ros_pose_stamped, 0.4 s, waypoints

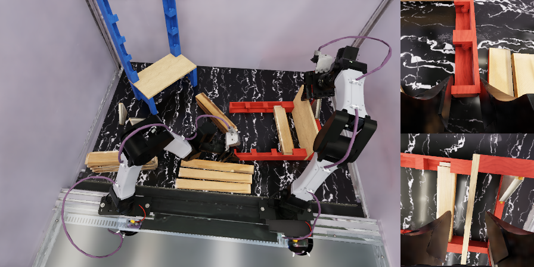R 413 -420 182, 52 12 -85, 16 -99 -4, 51. L 219 -134 31, 0 -95 -31, -100 0 1, 35. Camera -193 -1 899, 51 3 -86, 3 -100 -1
right_pose: {position: {x: 0.4130, y: -0.4198, z: 0.1823}, orientation: {x: -0.958, y: -0.072, z: -0.274, w: 0.040}}
right_gripper: {position: 0.0511}
left_pose: {position: {x: 0.2188, y: -0.1343, z: 0.0306}, orientation: {x: 0.576, y: -0.569, z: 0.412, w: 0.418}}
left_gripper: {position: 0.0346}

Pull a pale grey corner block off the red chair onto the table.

right_pose: {position: {x: 0.4135, y: -0.4748, z: 0.1789}, orientation: {x: -0.943, y: -0.058, z: -0.326, w: 0.030}}
right_gripper: {position: 0.0457}
left_pose: {position: {x: 0.2188, y: -0.1341, z: 0.0305}, orientation: {x: 0.576, y: -0.569, z: 0.412, w: 0.418}}
left_gripper: {position: 0.0000}
